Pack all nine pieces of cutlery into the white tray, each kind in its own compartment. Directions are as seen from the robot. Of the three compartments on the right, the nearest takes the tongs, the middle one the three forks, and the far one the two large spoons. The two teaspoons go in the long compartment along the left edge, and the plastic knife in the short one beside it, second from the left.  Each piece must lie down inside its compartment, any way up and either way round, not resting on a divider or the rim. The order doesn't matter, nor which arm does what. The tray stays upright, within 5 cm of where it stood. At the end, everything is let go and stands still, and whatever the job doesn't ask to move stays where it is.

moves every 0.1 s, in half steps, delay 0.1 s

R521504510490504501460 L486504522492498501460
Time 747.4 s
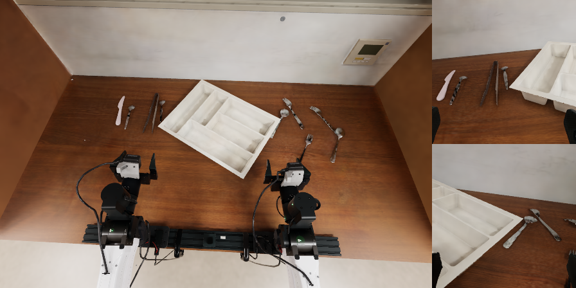C564 R555666315500511599599489501094 L433663324506513599599515492094

R542508520480508500460 L474508541484496500460
R557508526472510501470 L465518554474498501479
R551482531478504500487 L470502557478502500500
R550466535484502500494 L474482561484504502500
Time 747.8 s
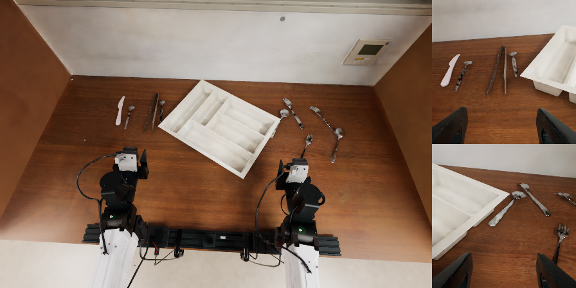C564 R563673317508528596599491494045 L427668330501526597599513496052

R550468537484502500500 L474480563484506504500
R554470537482502500500 L471480565484504504500
R558470538484504500500 L469478568486502503500
R560470540482506500500 L467478570488502503500
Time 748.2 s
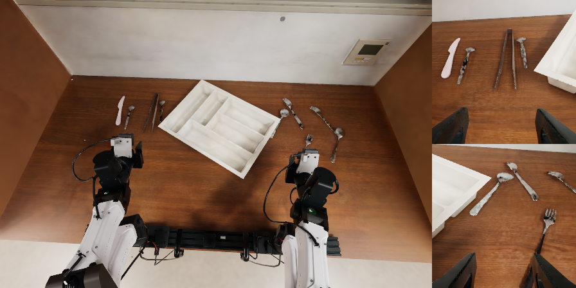C564 R573674321512544589599493490043 L422671340500541591599511495051

R560476540482506500500 L465480568486502503500
R565474542482508498500 L463484568484502504500
R569474541482508498500 L463484568484500504500
R573474541482510498500 L461484570486500503500
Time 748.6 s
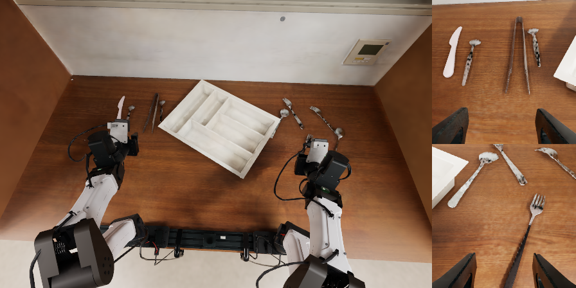C564 R581676325513559579599496487043 L416673350499553585599510495051

R577474540482510498500 L459484571486500501500
R579478540480512498500 L455486569484498502500
R581480540480512498500 L455488569484498502500
R583480542480512498500 L455486571484498504500
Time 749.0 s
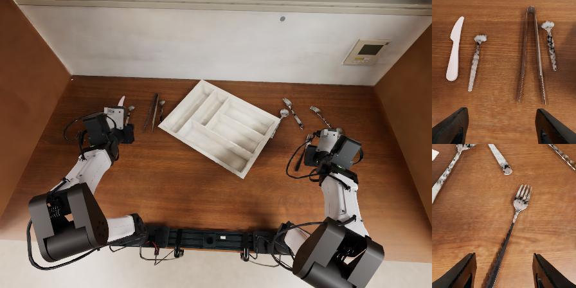C564 R590677330513572568598498483043 L410674360499565576600507495051

R583482540480514498500 L453488571484498504500
R583482542480514500500 L451490571484496504500
R585484540480514500500 L449490572484496504500
R586484539480514500500 L449492572484496504500
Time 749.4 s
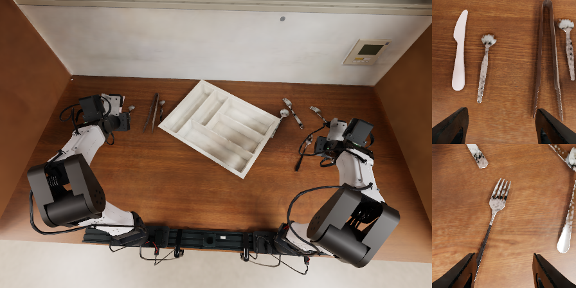C564 R600678335513583554597499477043 L405676371499575567600505496051

R586486539480514500500 L447492572484496504500
R586488539480514502500 L447494570484496502500
R586490539480514502500 L447496570484496502500
R586492539480514502500 L447498572484496502500
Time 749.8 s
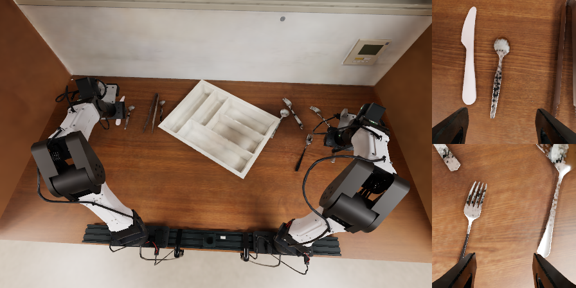C564 R611679340511592539596501472043 L398677381498583555600503498051

R586494539480514504500 L449498572484496502500
R586496537480516504500 L449500570484496502500
R586500537480516504500 L449502568484496502500
R565498527490514499500 L459500550492496503500
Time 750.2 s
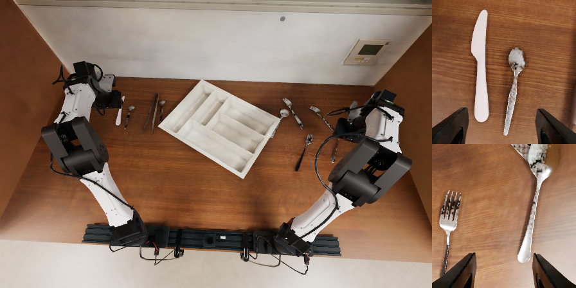C564 R621680345505597523594503467043 L392679391499590543600501500051

R559502524492512499500 L462506544496498504500
R552500517490512501500 L466506538494498503500
R557504522492512501500 L464508540496498502500
R548510515494512501500 L469512529
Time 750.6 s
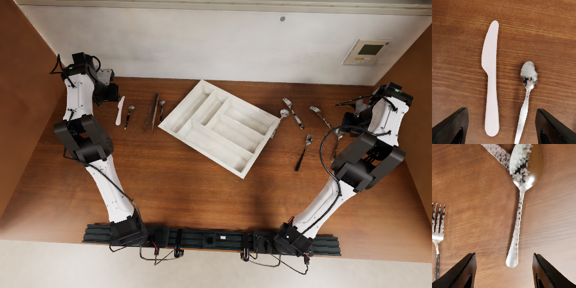C564 R627681348503599514593503463043 L388680398499593537600501501051

R535514510498508498500 L478518518500498502500
R525514505502506496500 L483516508
R518514502502506496500 L486516505498500502500
R516518498502506496500 L488520503
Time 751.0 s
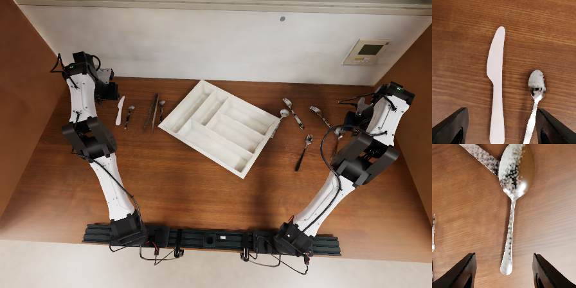C564 R631683350502599512592503461043 L386682400498593536600502502051

R513520493 L488526501
R511516491 L488526501498500500500
R514504495502504496500 L492526497
R514496495 L492516497
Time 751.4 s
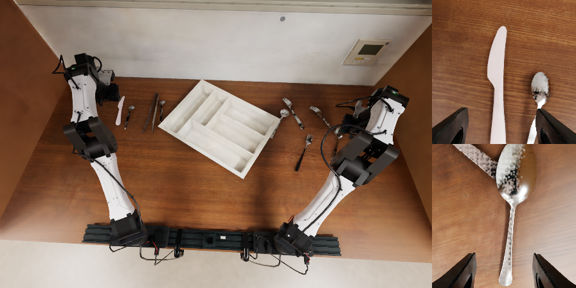C564 R631688350501599511592503461043 L386684401498593536600502502051

R514486497502504496500 L492516497
R514484497504504496500 L492512497
R516484498504504496500 L490508499
R514484497504504496500 L490508499
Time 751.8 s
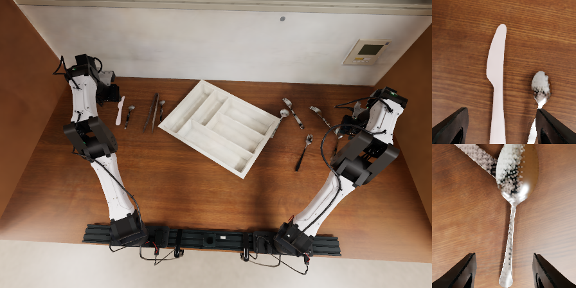C564 R631689350501599511592503461043 L386685401498594535600502502051

R514484499504504496500 L492508499
R510484501504504496500 L492506499
R506484503 L494508499
R504484504 L498508500
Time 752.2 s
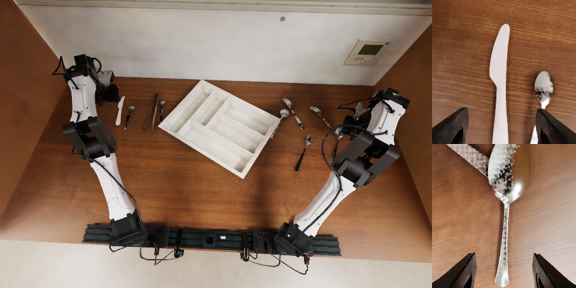C564 R632689349502599511591503459043 L385685401498593535600502502051

R502486504 L500508500
R502488504 L502506500
R500492502
hold
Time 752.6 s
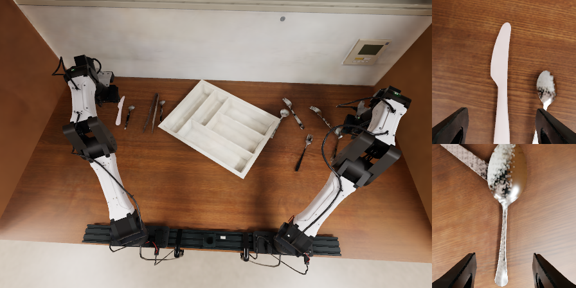C564 R632687349504599512591502459043 L385686401498594535600502502051

hold
hold
hold
hold
